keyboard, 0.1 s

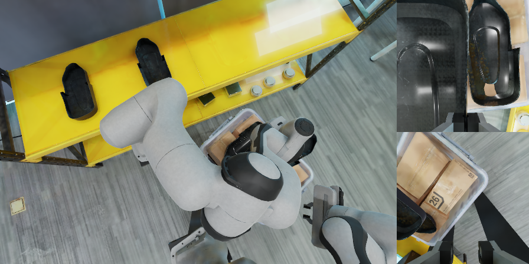R 402 750 -129, -34 94 4, -20 -3 -98, 23. L 385 911 167, 7 100 1, -52 3 85, 3. Camera 906, 0 97 23, 100 0 0

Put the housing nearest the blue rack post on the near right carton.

R> z3 L> a8 f16 s23 q2 x3
